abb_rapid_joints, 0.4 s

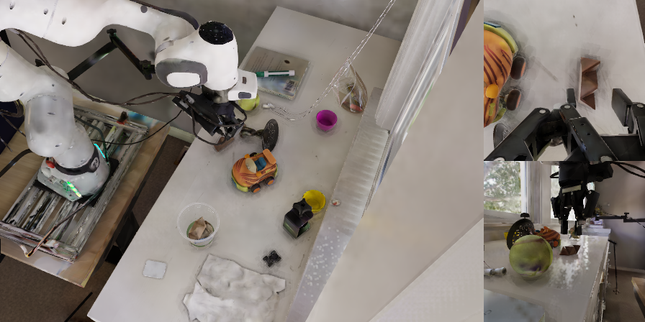R joints 32 -20 -12 -144 -5 126 -40, 402 149 62, 1 1 -100, -90 43 0, 43. Camera 679 -485 1009, -18 50 -85, 94 33 0
MoveAbsJ [32.3,-19.6,-11.6,-143.9,-5.2,125.6,-39.7], vmax, fine, tool0;
g_MoveTo 42.9;

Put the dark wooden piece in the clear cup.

MoveAbsJ [32.4,-17.9,-11.7,-144.2,-5.0,126.9,-38.7], vmax, fine, tool0;
g_MoveTo 43.0;
